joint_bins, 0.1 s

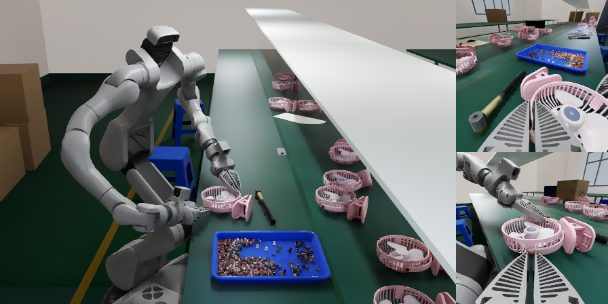R joints -58 -67 -34 -88 39 33 61, 291 -110 42, 2 94 -33, 100 -2 0, 10. L joints 106 38 17 -147 -13 21 15, 327 55 69, 79 -38 -49, -43 -90 0, 6. Base. Camera 1232 -1355 847, -53 78 -34, 83 56 0

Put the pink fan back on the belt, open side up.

129 130 128 131 128 129 131 51 128 128 128 128 128 128 128 0 128 128 128
